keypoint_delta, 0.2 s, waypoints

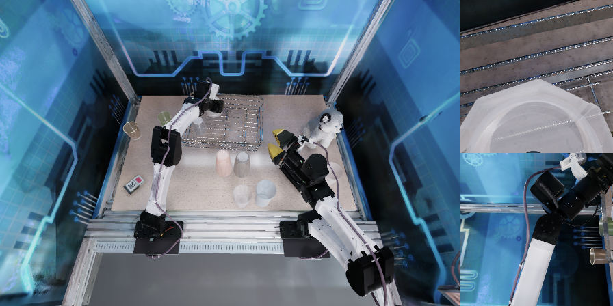R 154 661 436, -62 -7 78, -3 100 6, 92. L -90 843 783, 24 70 68, 94 1 -34, 72. Camera 957, 0 87 50, 100 0 0

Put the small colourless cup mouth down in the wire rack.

R500501500500494499500502501 L497514498492503499512505493
